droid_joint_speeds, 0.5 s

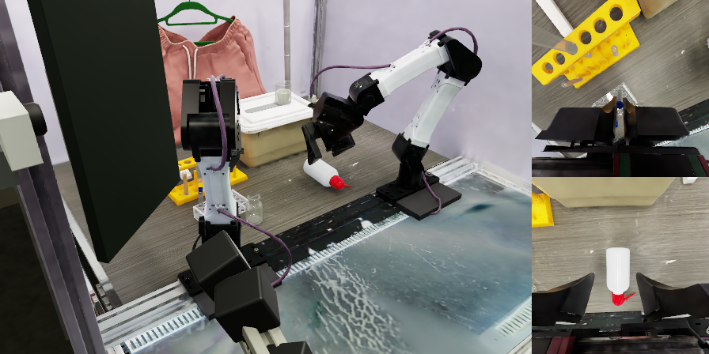R joints 62 68 38 -36 39 55, 184 -134 90, 70 -1 -71, -2 -100 -1, 85. L joints -34 73 50 -35 -3 -3, 247 146 116, 46 -26 -85, -50 -87 -1, 12. Camera -684 659 723, 71 -48 -52, -57 -82 0

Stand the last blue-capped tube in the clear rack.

[0.00, 0.00, 0.01, 0.00, 0.00, 0.00, 0.02, 0.00, 0.00, 0.00, 0.01, 0.00, 0.00, 1.00]
